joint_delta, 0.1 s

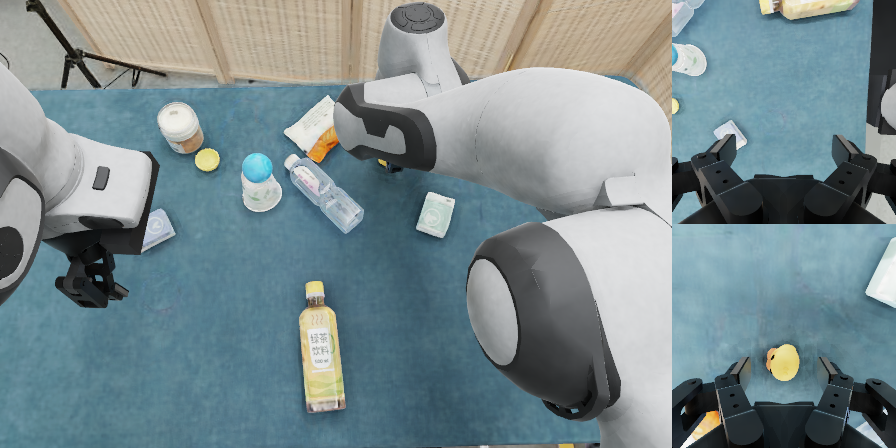R joints 9 41 7 -97 -6 137 56, 647 -69 36, -1 0 -100, -99 -14 1, 60. L joints 0 -40 1 -154 -1 113 44, 327 251 299, -2 -2 -100, -100 -4 2, 85. Camera 166 -6 836, 38 3 -93, 8 -100 0

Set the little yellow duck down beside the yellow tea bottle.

R501505499502499505501501
